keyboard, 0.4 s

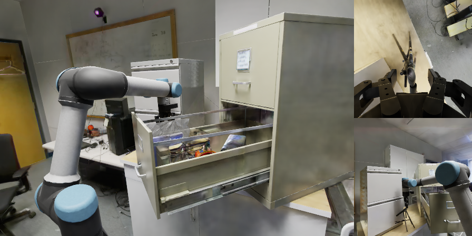R -85 327 1107, 2 100 0, -81 1 -59, 53. Camera 594, -1 23 97, 100 5 0

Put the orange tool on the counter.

> d21 r58 s66 e15 l5 x1
